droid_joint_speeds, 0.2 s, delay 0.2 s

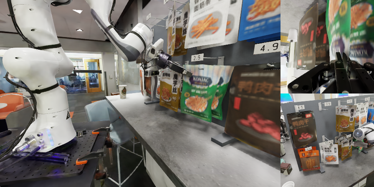R joints -11 -4 15 -136 -97 146 122, 612 -37 273, 69 -52 -50, 60 80 0, 9. Camera 316 -531 291, 13 97 -19, 99 -14 -3

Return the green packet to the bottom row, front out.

[0.02, 0.01, -0.01, 0.01, 0.00, 0.00, 0.00, 0.90]
